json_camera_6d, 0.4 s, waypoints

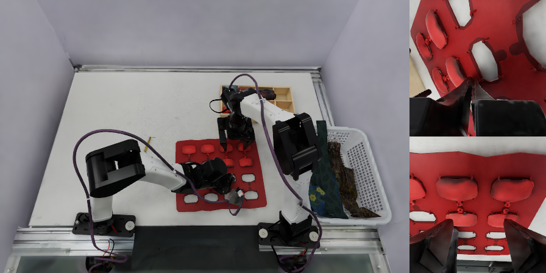R 113 37 1016, -3 47 88, 100 -7 7, 65. L 70 133 998, 63 6 77, -38 89 24, 0. Camera 944, 1 -51 -86
{"right": {"position": [0.113, 0.037, 1.016], "rotation": [-0.091, -0.878, 0.470, 0.995, -0.067, 0.067], "gripper": 0.065}, "left": {"position": [0.070, 0.133, 0.998], "rotation": [0.676, 0.447, -0.586, -0.384, 0.892, 0.237], "gripper": 0.000}}

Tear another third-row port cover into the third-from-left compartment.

{"right": {"position": [0.084, 0.079, 1.020], "rotation": [-0.067, -0.871, 0.486, 0.997, -0.042, 0.061], "gripper": 0.064}, "left": {"position": [0.050, 0.151, 1.013], "rotation": [0.698, 0.459, -0.550, -0.441, 0.880, 0.175], "gripper": 0.000}}
